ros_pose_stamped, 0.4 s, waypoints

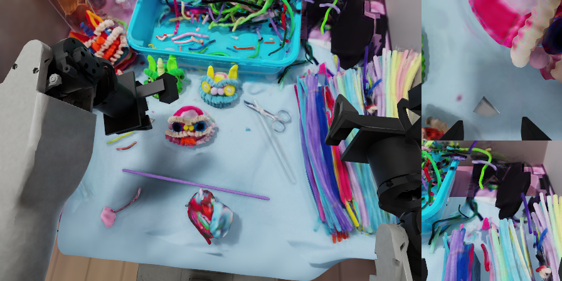R 448 -253 153, 93 -1 -36, -2 -100 -1, 89. L 446 134 39, 12 -20 -97, -96 -28 -6, 40. Camera 253 -38 510, 31 6 -95, 9 -100 -4
right_pose: {position: {x: 0.4479, y: -0.2530, z: 0.1527}, orientation: {x: 0.824, y: -0.010, z: 0.566, w: 0.000}}
right_gripper: {position: 0.0891}
left_pose: {position: {x: 0.4455, y: 0.1339, z: 0.0392}, orientation: {x: 0.793, y: -0.598, z: 0.106, w: 0.043}}
left_gripper: {position: 0.0398}

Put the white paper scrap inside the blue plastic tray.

right_pose: {position: {x: 0.4491, y: -0.2530, z: 0.1547}, orientation: {x: 0.824, y: -0.010, z: 0.566, w: 0.000}}
left_pose: {position: {x: 0.4496, y: 0.1315, z: 0.0108}, orientation: {x: 0.798, y: -0.594, z: 0.092, w: 0.053}}
left_gripper: {position: 0.0402}
